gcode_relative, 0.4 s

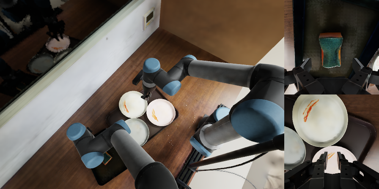R 407 -166 142, -2 7 -100, 5 -100 -7, 22. L 439 240 73, -26 4 -97, -15 -99 0, 85. Camera 178 221 1065, 26 -37 -89, -82 -57 0

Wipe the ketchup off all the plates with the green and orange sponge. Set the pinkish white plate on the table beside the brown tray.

T1 G91 G1 X-9.4 Y-44.8 Z-26.3 A7.6 B1.3 C14.0 S21.7
T2 G91 G1 X1.7 Y-0.8 Z2.8 A-0.1 B-0.4 C-0.3 S85.0
